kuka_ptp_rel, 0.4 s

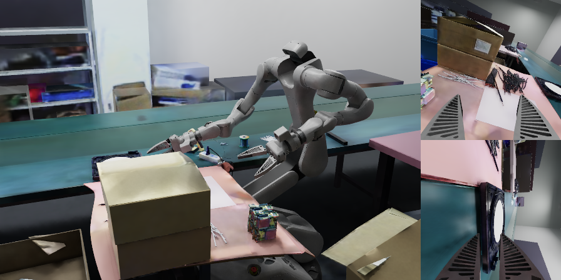R joints -63 -41 -44 -115 -55 -55 18, 649 -231 53, 94 -10 -34, 34 -4 94, 40. L joints 142 -17 -10 -168 -16 30 -10, 353 271 161, 93 3 -36, 14 -95 28, 119. Camera 1006 1629 822, -32 -88 -34, -94 34 0

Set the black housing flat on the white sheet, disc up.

R: PTP_REL {A1 0.45, A2 0.48, A3 0.07, A4 1.15, A5 0.54, A6 0.66, A7 -0.46}
L: GRIP(118.6)
